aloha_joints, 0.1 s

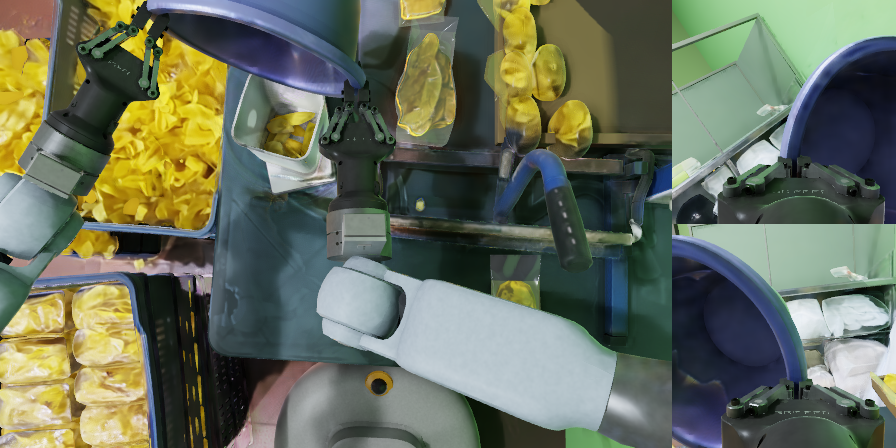R joints 14 75 -77 84 84 27 69, 702 24 285, 99 3 -13, 2 -99 -12, 6. L joints -25 -36 83 -74 -54 -30 -8, 756 229 376, 85 -52 3, -41 -70 -58, 6. Camera 463 -7 847, 7 9 -99, 1 -100 -9
[-0.437, -0.633, 1.444, -1.285, -0.949, -0.528, -0.147, 0.06, 0.240, 1.303, -1.346, 1.461, 1.472, 0.464, 1.207, 0.06]

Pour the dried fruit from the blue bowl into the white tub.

[-0.402, -0.626, 1.414, -1.287, -0.922, -0.543, -0.157, 0.00, 0.216, 1.301, -1.333, 1.459, 1.438, 0.459, 1.215, 0.00]
